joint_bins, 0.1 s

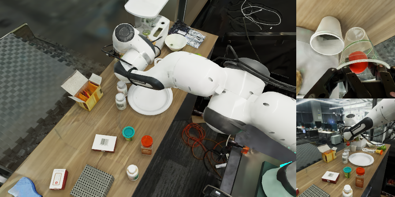R joints 9 69 -35 -56 14 145 33, 868 -214 87, 38 -39 -84, 69 72 -2, 37. Camera 372 400 851, 27 -48 -83, -87 -49 0

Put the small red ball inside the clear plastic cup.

128 128 128 128 128 128 128 1
